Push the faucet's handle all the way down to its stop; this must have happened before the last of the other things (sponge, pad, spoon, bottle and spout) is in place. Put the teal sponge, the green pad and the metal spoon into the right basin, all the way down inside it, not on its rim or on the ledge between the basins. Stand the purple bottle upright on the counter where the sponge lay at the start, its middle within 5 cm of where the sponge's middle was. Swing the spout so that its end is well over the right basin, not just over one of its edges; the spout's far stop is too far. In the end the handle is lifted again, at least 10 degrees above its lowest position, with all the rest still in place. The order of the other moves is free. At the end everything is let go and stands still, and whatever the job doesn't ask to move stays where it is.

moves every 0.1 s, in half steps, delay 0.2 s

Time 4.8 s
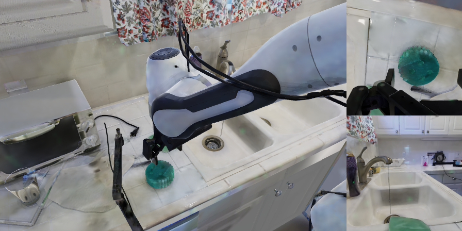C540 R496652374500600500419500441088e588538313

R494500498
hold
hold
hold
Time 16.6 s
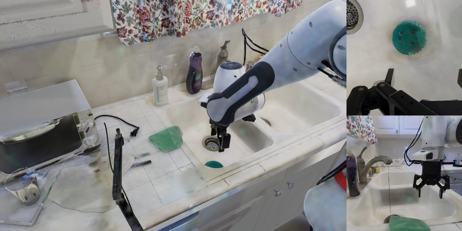C540 R545687421499600499529499404088e590544345

R511534534503442499500
R511536534503442499500
R510536531503440499500
R510536531503440499500
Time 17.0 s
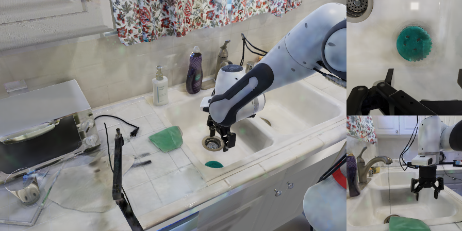C540 R547691424500600499551499414088e591546350

R508536532502440501500
R504524525502458501500
R502522524502462501500
R499520521503462499500
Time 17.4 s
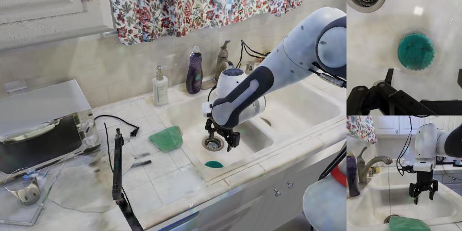C540 R550697427500600498572499430088e592549355

R499518521503462499500
R497514516502472501500
R497512516502474501500
R497512516502474501500
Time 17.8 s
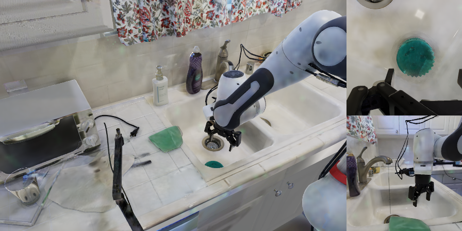C540 R551700430500600498582499443088e593551359

R498512516502472501500
R498514516502472501500
R497512516502476501500
R495508513503482499500
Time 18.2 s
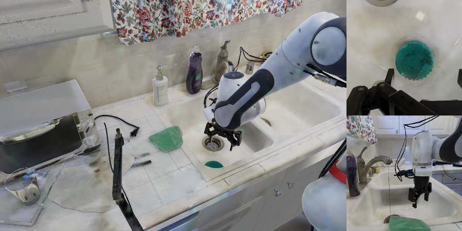C540 R552701431500600498588499452088e594552361

R492504510503488499500
R491500507503492499500
R492498506502494501500
R492496504502494501500
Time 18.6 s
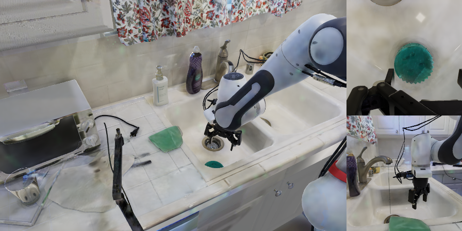C540 R552703432501600498590499456088e594554363

R494496504502494501500
R494498504
R499498504
hold
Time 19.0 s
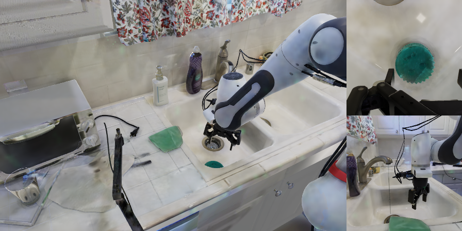C540 R551702432500600499591499458088e594554363

hold
hold
hold
hold
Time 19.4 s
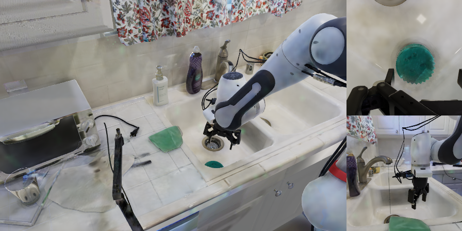C540 R551702432500600499591499459088e595554363

hold
R499530502
R501560504
R504588508
R503580510
R500586511
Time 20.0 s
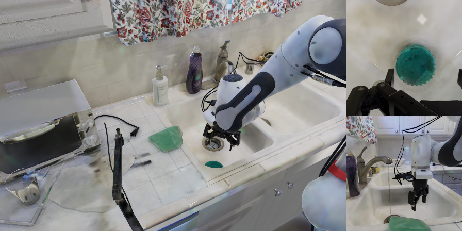C540 R552707432500600499592500461088e595557367

R497586514
R497594514
R498574512
R497578509
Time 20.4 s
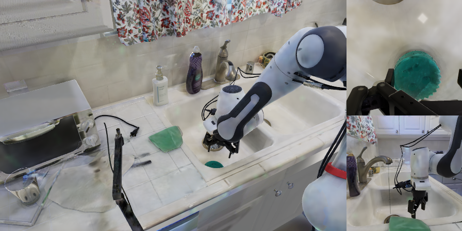C540 R552720433499600498592500461088e594564375

R497580508503504497500
R496568501503504497500
R492554493503504497500
R490532486503504497500
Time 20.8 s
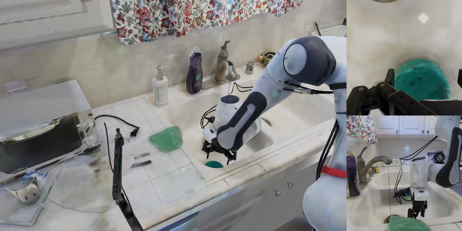C540 R551732432499600498592500460088e591572381

R489512483503504497500
R490500481504504495500
R491496478504504495500
R493494472501504496500
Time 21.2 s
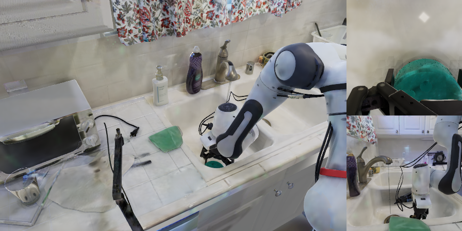C540 R549736430499600498592501460088e589576383

R495494466
R501492473
R507490481503504497500
R508488488503504497460
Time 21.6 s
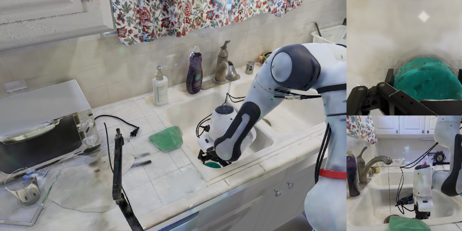C540 R547737427499600498592500460088e587576382

R512488491503504497460
R512486491503504497460
R512488491501504496460
R512488491501504496460
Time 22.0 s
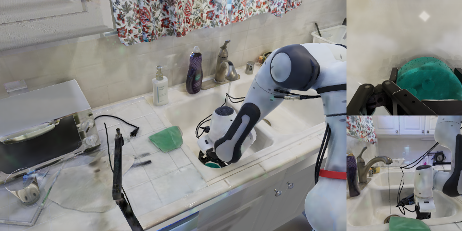C540 R546737427498600499592501460079e586575382

R509488493501502496460
R506490496
R501492498
R499496502
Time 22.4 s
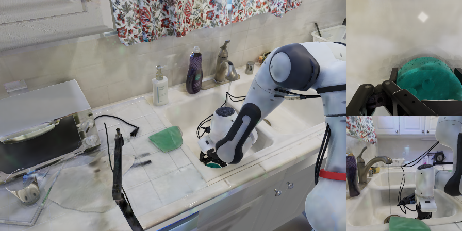C540 R548736425500600499591499459079e585574381

hold
R502494507
R504486512
R507476517
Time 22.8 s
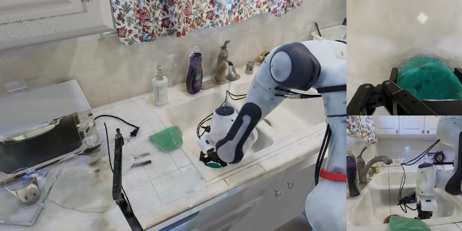C540 R548735426501600500591499459079e585572380

R508470520
R508476513
R505484504
R503494499
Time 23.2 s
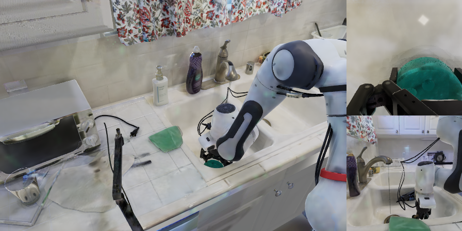C540 R549731429500600502591500458079e586571379

R500498494494496500490
R500500494494496500490
R500500494494498500490
hold
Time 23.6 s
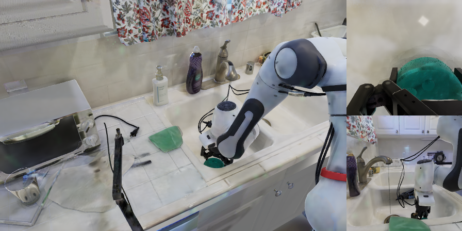C540 R549731428501600501591500458079e587570379

hold
hold
R497500503
R496500505
